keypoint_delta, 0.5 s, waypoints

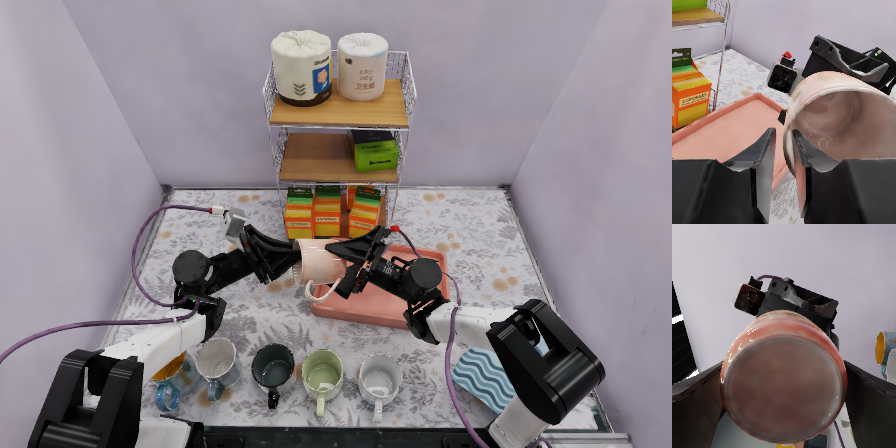R -18 592 397, -88 -22 41, -26 97 -4, 87. L -80 594 421, 88 -19 44, 35 -36 -86, 16. Camera 862, 0 77 64, 100 0 0

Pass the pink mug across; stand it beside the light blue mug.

R501501500488539497509461500 L502494501494502515505490489
